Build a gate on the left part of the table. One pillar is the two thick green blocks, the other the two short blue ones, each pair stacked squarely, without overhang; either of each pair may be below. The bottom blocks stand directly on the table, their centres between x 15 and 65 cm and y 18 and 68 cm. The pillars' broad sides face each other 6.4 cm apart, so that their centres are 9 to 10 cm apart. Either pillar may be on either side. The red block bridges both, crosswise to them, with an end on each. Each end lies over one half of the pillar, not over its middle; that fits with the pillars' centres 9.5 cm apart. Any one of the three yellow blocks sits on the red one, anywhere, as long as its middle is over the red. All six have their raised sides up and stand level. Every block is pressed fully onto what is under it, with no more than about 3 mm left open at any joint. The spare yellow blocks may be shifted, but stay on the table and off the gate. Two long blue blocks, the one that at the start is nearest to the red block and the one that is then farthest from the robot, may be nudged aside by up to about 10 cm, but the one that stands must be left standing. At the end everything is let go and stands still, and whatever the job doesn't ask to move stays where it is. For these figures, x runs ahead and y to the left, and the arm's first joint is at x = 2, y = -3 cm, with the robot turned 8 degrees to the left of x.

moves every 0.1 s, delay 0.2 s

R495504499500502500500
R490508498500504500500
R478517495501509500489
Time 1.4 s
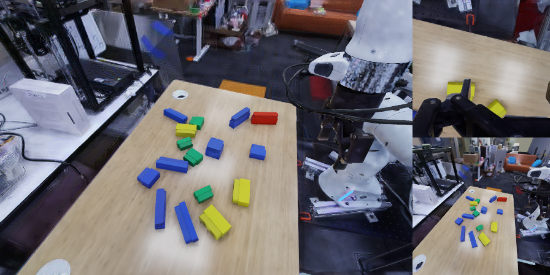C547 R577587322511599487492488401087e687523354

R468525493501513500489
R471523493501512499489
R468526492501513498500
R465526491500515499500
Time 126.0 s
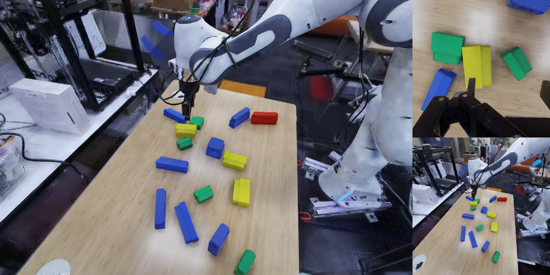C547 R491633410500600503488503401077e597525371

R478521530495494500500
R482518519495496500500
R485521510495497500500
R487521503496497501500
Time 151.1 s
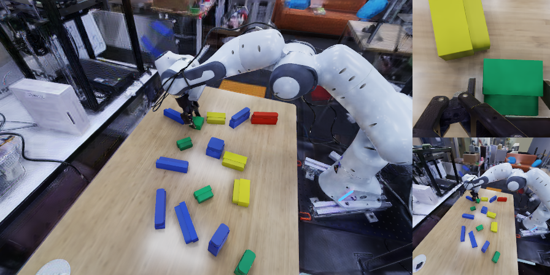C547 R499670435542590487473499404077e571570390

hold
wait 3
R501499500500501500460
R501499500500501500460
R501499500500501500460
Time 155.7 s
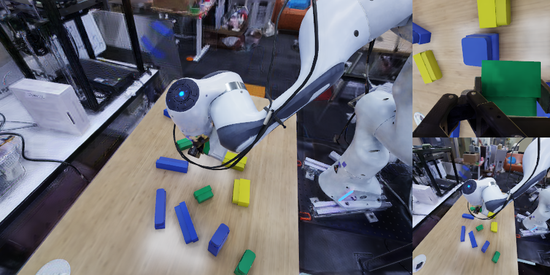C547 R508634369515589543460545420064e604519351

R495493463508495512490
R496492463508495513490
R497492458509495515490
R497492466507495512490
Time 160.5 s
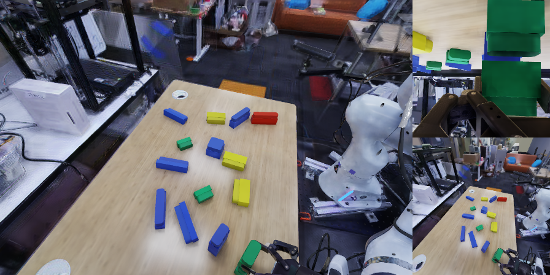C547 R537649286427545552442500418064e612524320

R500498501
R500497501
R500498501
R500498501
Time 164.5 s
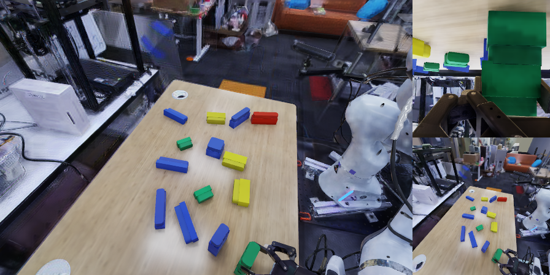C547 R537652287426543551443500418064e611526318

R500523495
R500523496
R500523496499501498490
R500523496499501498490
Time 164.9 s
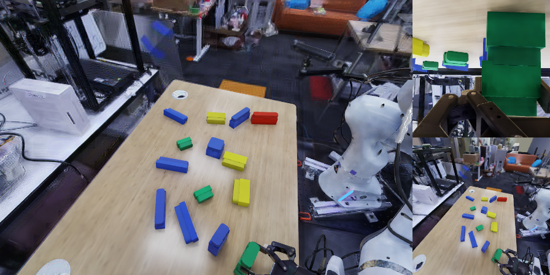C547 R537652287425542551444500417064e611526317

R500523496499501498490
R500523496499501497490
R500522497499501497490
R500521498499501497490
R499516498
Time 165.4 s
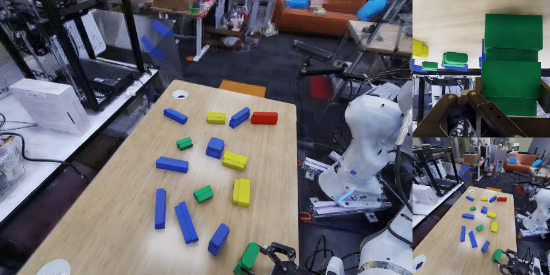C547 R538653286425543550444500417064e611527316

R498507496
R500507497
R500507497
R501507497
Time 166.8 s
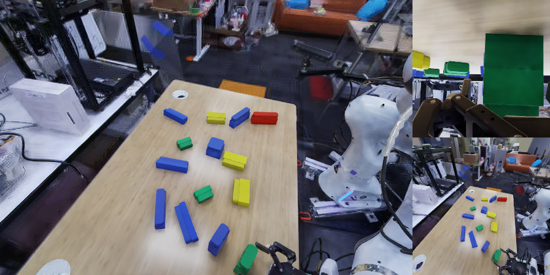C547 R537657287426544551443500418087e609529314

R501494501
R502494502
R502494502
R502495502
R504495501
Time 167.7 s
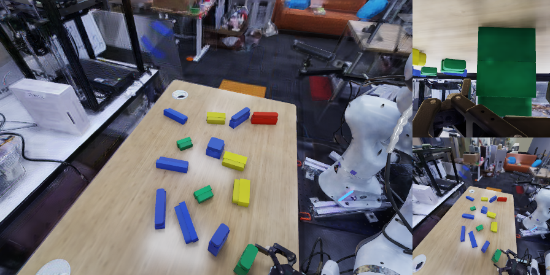C547 R537656285426544551444500417087e610528315

R522472494
R520459495
R517449497
R512442503
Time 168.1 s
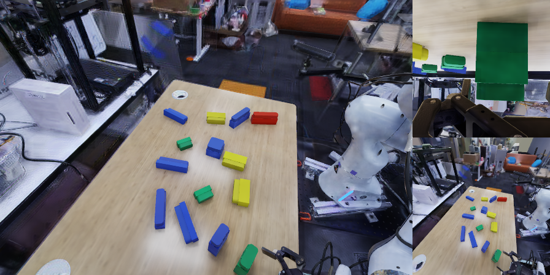C547 R541649281426544550444500417087e614525317

R509439508501502498500
R504445519503503494469
R499452528505505491469
R492465538507506487470
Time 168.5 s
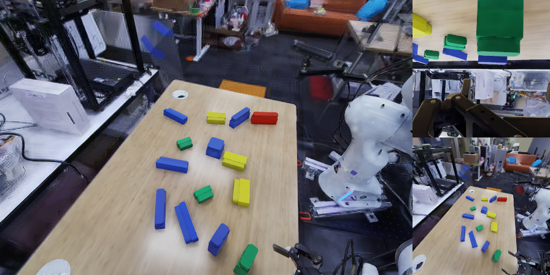C547 R543632280426544551443501418087e621519325

R486477545509508484485
R485487543508508485500
R484492543508508484500
R485493541508508483500
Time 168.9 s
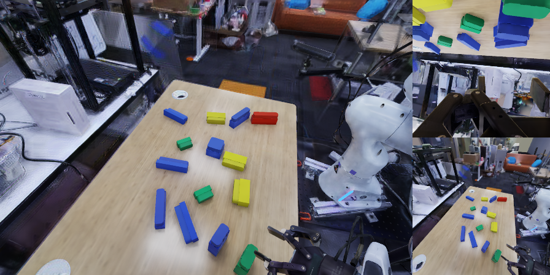C547 R539621291435548559440516421057e626515333

R486493537507507484500
R485490538506508483500
R485489539505508483500
R486489538505508483500
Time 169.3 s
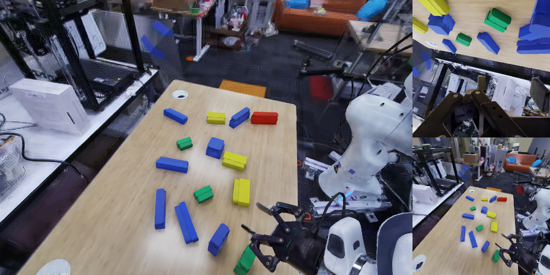C547 R534619303447552567440532427057e625514337

R487489540504507482500
R489490541503507481500
R491491540502507482500
R491490542501507482500
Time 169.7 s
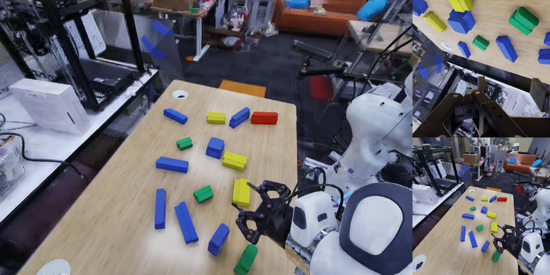C547 R530616316460556573443547433057e625513340

R492490543500507481500
R492490542500507481500
R494491543499507481500
R495492543498506482500
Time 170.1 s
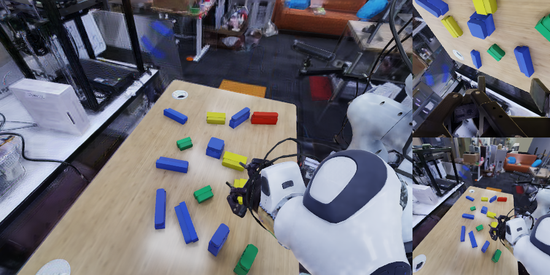C547 R527613330475560576449558437057e624512343

R496493542498506482500
R498494544496506482500
R500494544495506482500
R501494545494505482500
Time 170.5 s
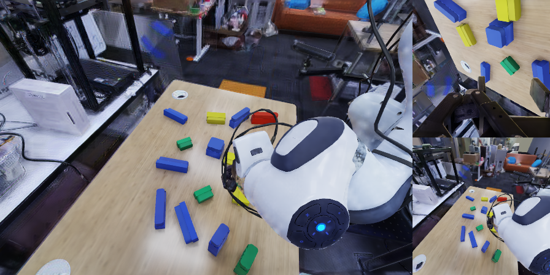C547 R525611343490564576458566438057e624512346

R502494546493505482500
R504495546492505483500
R504496546492505483500
R503497531494504488500
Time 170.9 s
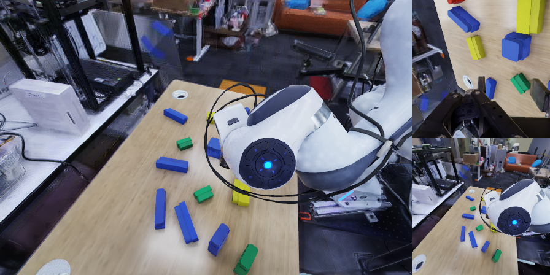C547 R526609358504569572468570436057e624512349

R504498531493504488500
R507499532492503488500
R508499538491503486500
R506498531492503490500
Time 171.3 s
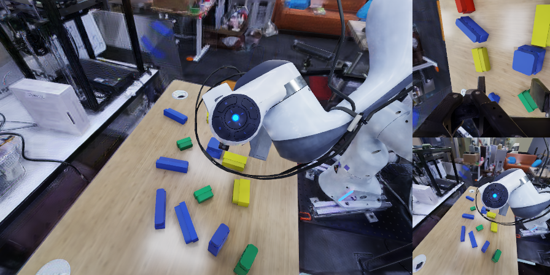C547 R527609369515572568476569432057e623512352

R508499533491503490500
R510500534490503490500
R512501539488503489500
R509501532490503491500
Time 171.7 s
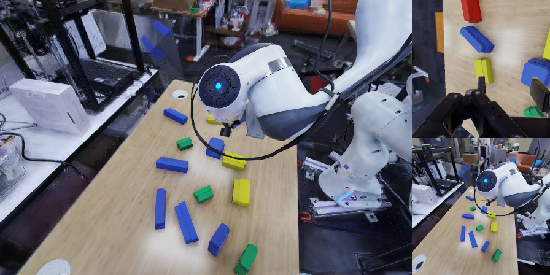C547 R530609381524575562483566427057e624512354

R510502533489503492500
R511503533488502493500
R513505537487502492500
R509504531489501494500
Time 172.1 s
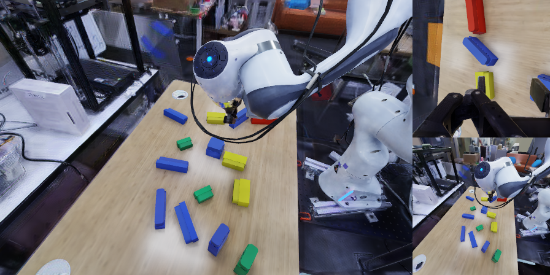C547 R535609392533578554489560421057e624511357

R510505532489501496500
R512506532488501496500
R515508535486501496500
R512507529488501498500
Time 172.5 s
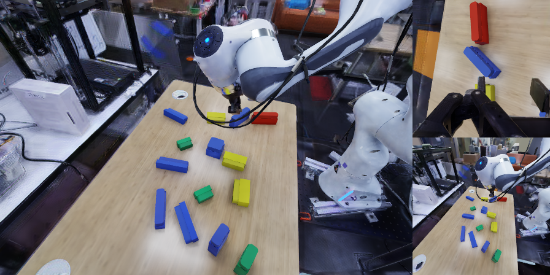C547 R540610403539580545493552415057e624511359

R514508530488501499500
R517509530488500499500
R521511533486500499500
R517510527488500500500
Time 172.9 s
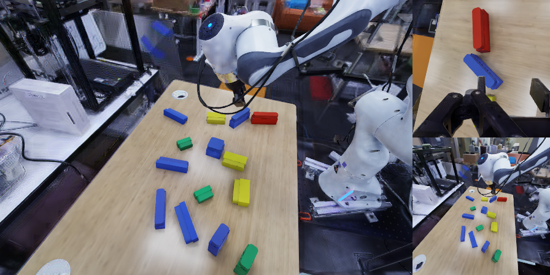C547 R545612413543583536496541409057e625511361

R520511528488500501500
R522512527488499501500
R526513529487499501500
R521511524489500502500
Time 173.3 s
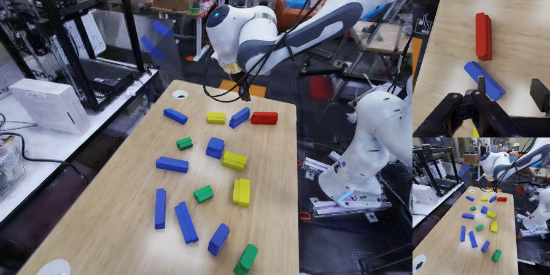C547 R551614421544585527498532405057e626511364

R523512524489500503500
R525513524489499504500
R529514526488498504500
R524512521490499504500
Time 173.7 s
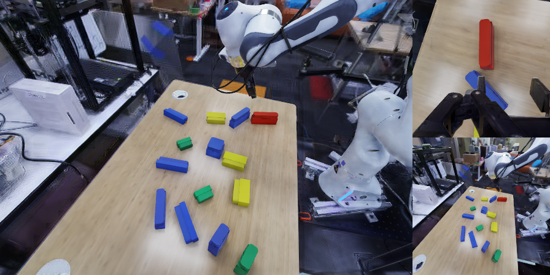C547 R559617431544588517500519402057e628511366

R525514521491499505500
R525516521490499505500
R524517521490499505500
R524524521491500505500
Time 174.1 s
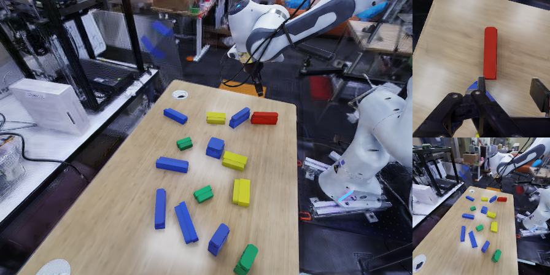C547 R567621438542590510502510401057e629511368

R522530520493500504500
R516538514495501503500
R511544510
R506546508
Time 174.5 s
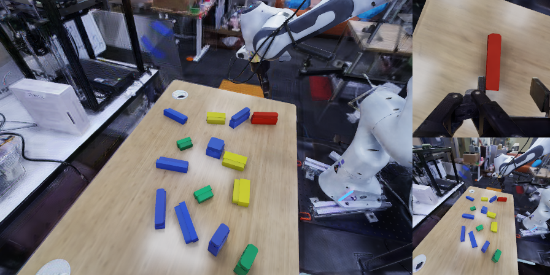C547 R575627443538593501504500400057e630511370

R503544507
R502538508
R501527509
R501522509
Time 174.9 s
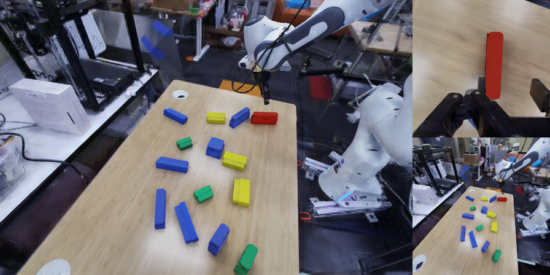C547 R577637443537593500504498400057e627512370

R501519509
R501518508
R502518508
R502517508
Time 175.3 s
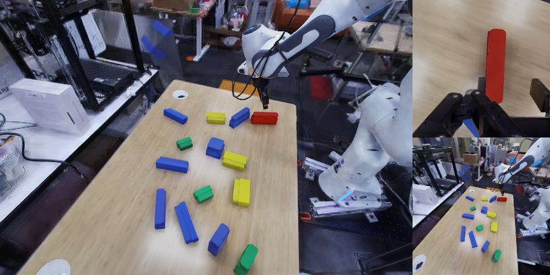C547 R578643443538593500504498400057e622513371

R501514508
R501514508
R500514508
R500514508
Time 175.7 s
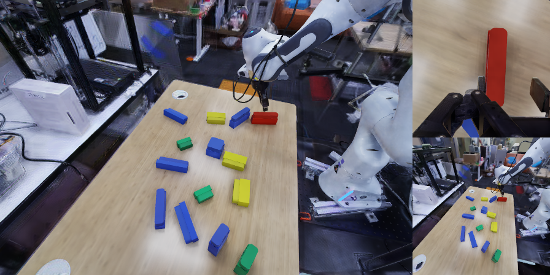C547 R578646443538593500504498400057e620514371

R500513508
R500511508
R500509508
R500507508
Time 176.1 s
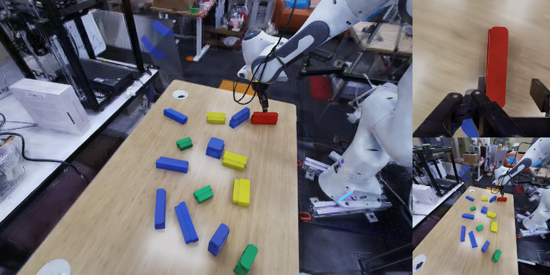C547 R579648443538593500504498400057e619514371

R500507508
R500506507
R499504506
R498502504
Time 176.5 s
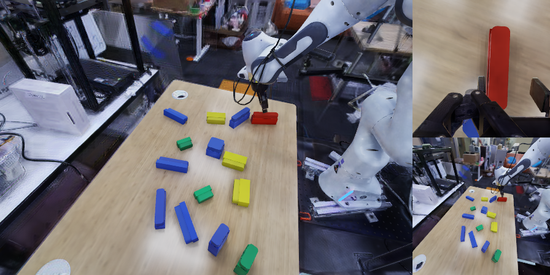C547 R579649444537593500503498400057e618515372

R497499503
R497498502
R498497501
R500498499
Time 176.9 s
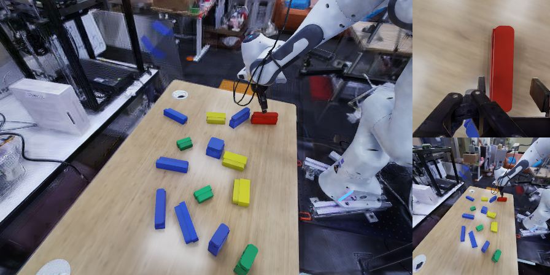C547 R578650445538593500503499400057e616515372

R501498499
R502499498
R502499498
R501499498
R501499498
R501499498
R501499498
hold
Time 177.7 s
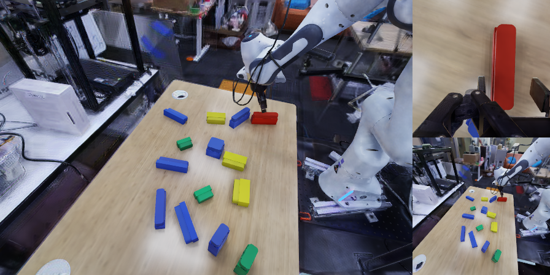C547 R578650446538593500503499400057e616515372

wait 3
R501502499
R503506499
R507515499
R511524499
R513531500500501500500
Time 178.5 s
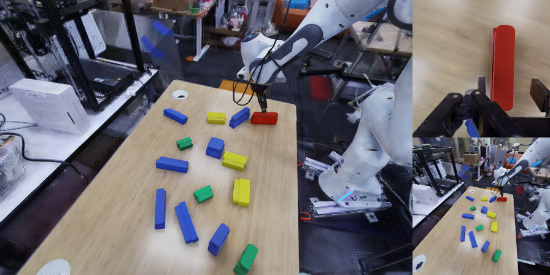C547 R579650445538592500503499400057e615516372

R512534502
R509529503
R507526503
R505522503
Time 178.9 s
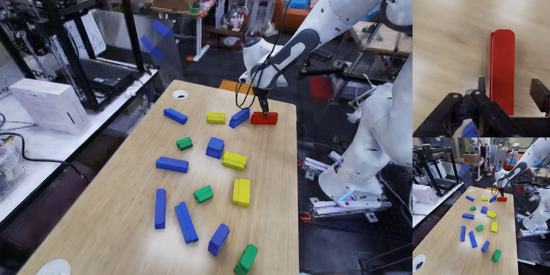C547 R583656445539592498501497400057e613517373

R504520502
R504518502
R505517502
R505517501
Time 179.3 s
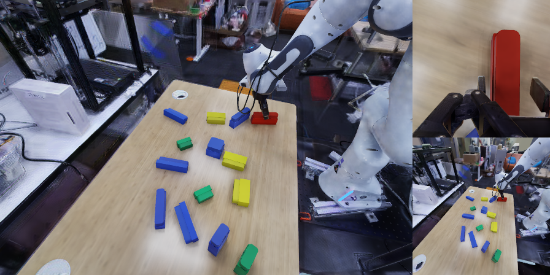C547 R584660445539592498501497400057e610518374

R504515501
R503514501
R503513501
R502511502
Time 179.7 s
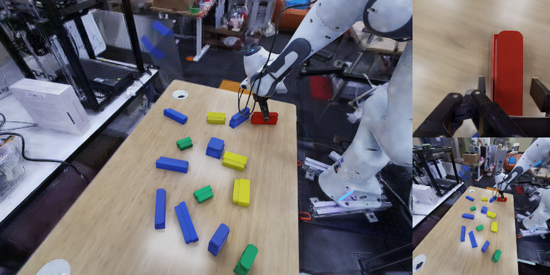C547 R585663445539592498501497400057e608519375

R502510502
R501509502
R501508501
R501508501
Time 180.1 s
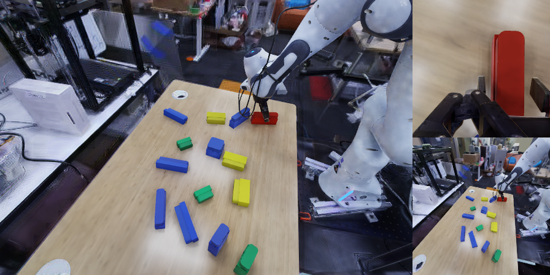C547 R585664445539592498501497400057e607520375

R501508501
R501507501
R501505501
R501502501
hold
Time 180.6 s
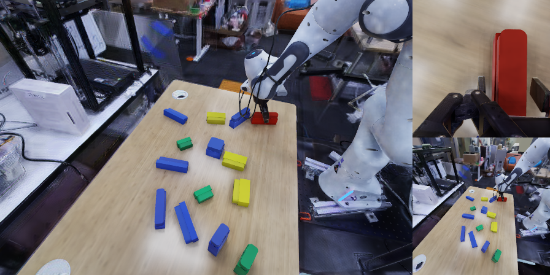C547 R585666445538592499502498400057e607520375

hold
hold
hold
R500499500500500500460
R500499500500500500460
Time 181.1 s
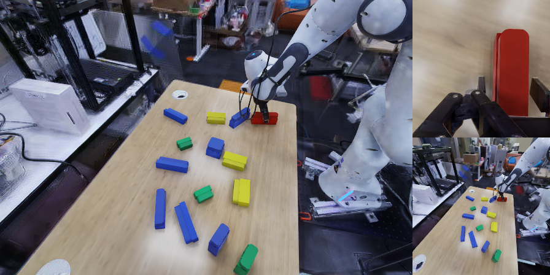C547 R585666445538592499502499400057e606520375

R500499500500500500460
R500499500500500500460
R500496499500500500468
R500496499500500500468
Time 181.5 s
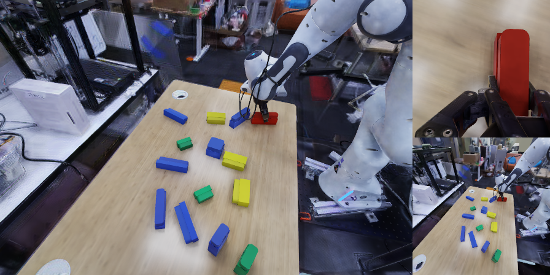C547 R585666445538592499502499400032e606520375

R500496499500500500468
R500496499
R500496499
R500496499
R500496499
R500491499
R500486499
R501474499
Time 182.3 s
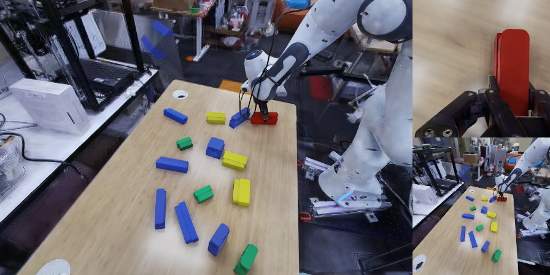C547 R585666445538593499502499400032e607520375

R501464499
R497453496501500500490
R491446493
R479447486502503502490
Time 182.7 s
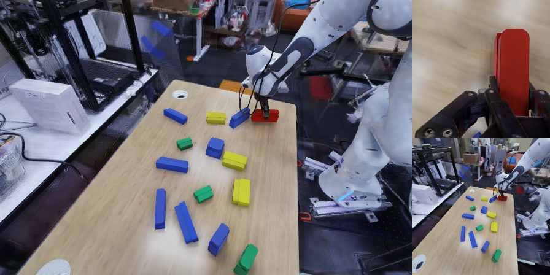C547 R585659446537593499502498400032e613517374

R468450480503505502490
R463460478504506502490
R461469477504505502490
R460476478505505501490
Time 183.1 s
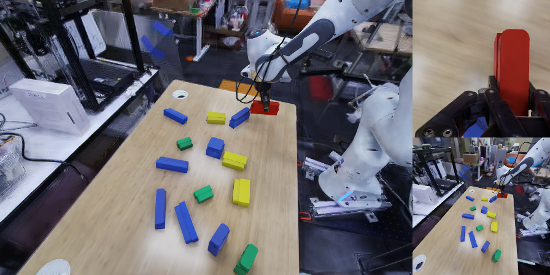C547 R577645441533594498499498400032e623513371

R471484484504504500490
R471485482503505500490
R469484480502506501490
R464482475502507502490
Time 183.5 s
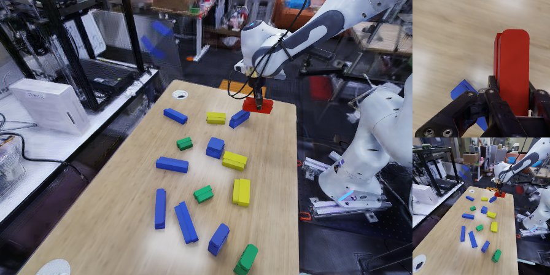C547 R568639435530595500497501400032e627512369

R469484478501506501490
R469484474501506501490
R469484472500507501490
R465483468500507502490
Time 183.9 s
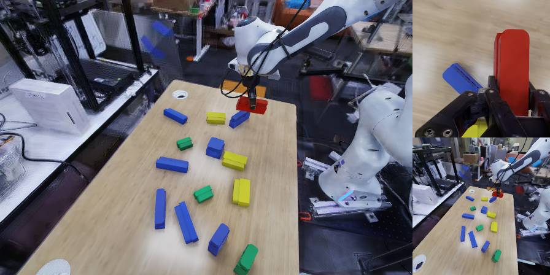C547 R559635429527596501493503400032e627512368

R471486473500506501490
R471486471500506501490
R471486469500507501490
R468485465500508501490
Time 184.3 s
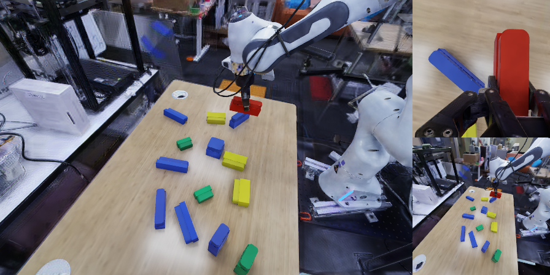C547 R550631421525597500489503401032e627511366

R474487470500506501490
R474488468500506501490
R474488465499507500490
R472487460499507500490
